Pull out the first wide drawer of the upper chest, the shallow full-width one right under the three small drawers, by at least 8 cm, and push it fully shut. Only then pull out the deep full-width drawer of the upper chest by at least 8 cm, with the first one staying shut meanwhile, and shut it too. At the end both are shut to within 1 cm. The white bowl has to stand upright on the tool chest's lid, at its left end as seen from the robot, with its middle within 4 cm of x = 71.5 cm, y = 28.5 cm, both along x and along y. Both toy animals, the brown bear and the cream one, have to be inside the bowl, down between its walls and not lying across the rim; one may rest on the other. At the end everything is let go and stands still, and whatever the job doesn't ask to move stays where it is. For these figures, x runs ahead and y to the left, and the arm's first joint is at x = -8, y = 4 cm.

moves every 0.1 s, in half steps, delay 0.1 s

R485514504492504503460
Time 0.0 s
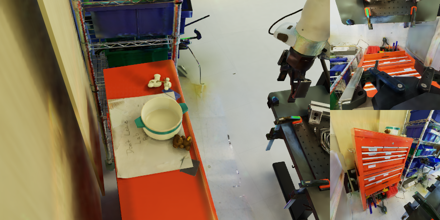C554 R590726427491599488511489401088e710623435

R471526508484510505460
R452546511470516510460
R438562516465518511460
R447554516470514510464
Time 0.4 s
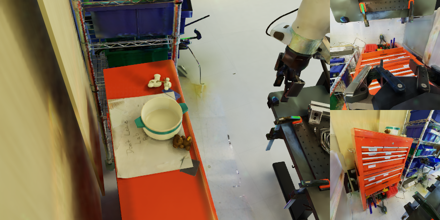C554 R585730428486596478504478402058e706623436

R443558516470514510473
R436558512467516512482
R443544507472514511491
R436548515471516512500
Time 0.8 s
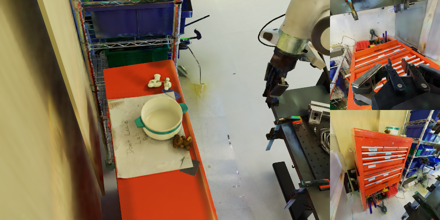C554 R579739430479591464497462407031e696623437

R427550517469516513500
R435540514474514512500
R429548520474514512500
R423554519470516511500
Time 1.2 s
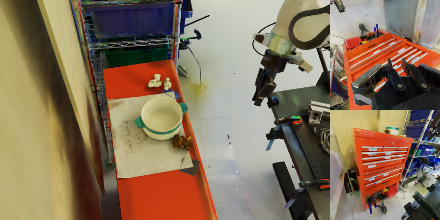C554 R571745432470583453491449415031e684624436

R434544511474512512500
R431550517471514512500
R426552518467516512500
R435540519471512512500
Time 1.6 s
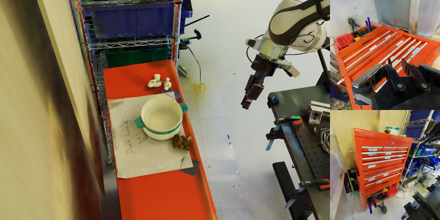C554 R563753433461574444486436425031e671628435

R429548525469514513500
R424552527466516514500
R434542520471514512500
R430550523470514514500
